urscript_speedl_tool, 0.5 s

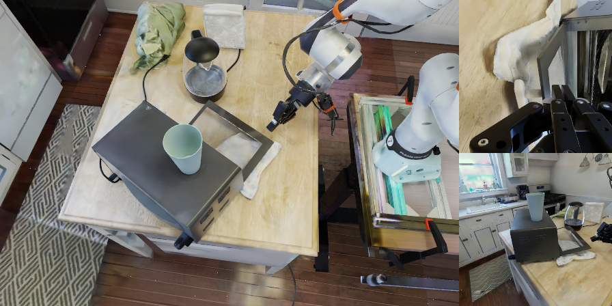R 127 839 525, -67 51 -54, -42 -86 -29, 6. Camera 931, -1 89 46, 100 1 0

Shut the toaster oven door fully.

speedl(in_tool([0.031, -0.082, 0.003, 0.03, -0.10, 0.05]), a=5)
rq_move(255)
